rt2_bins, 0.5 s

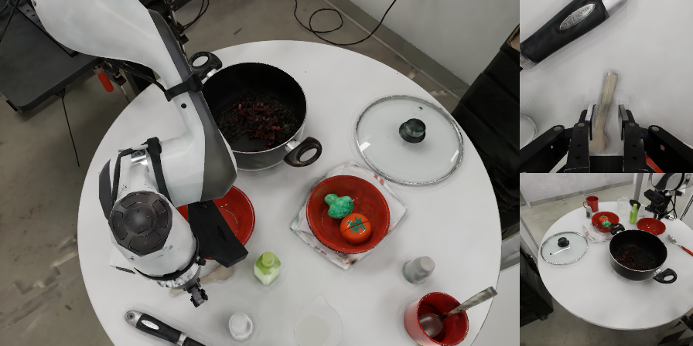R 672 -314 27, 0 1 -100, -98 22 1, 30. Camera 878 -336 774, -32 34 -89, 74 68 -1

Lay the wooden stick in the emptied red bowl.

0 128 128 121 128 128 128 168
